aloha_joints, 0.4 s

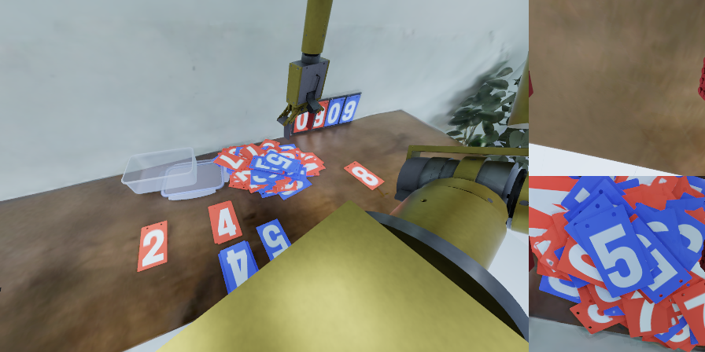R joints 59 65 -39 -89 -40 -88 47, 377 -400 218, 0 0 -100, 5 100 0, 83. L joints -143 -81 108 -106 -41 150 -42, 439 437 105, 0 0 -100, 0 -100 0, 83. Torso joints 322. Base. Head -35 48. Camera 51 -34 557, 54 -38 -75, -59 -81 0
[-2.488, -1.421, 1.886, -1.852, -0.723, 2.617, -0.727, 1.00, 1.025, 1.127, -0.678, -1.560, -0.694, -1.538, 0.825, 1.00, 0.322, 0.000, 0.000, 0.000, -0.611, 0.836]

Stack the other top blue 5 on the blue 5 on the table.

[-2.488, -1.421, 1.886, -1.852, -0.723, 2.617, -0.727, 1.00, 1.006, 1.122, -0.682, -1.541, -0.710, -1.535, 0.801, 1.00, 0.322, 0.000, 0.000, -0.001, -0.611, 0.834]
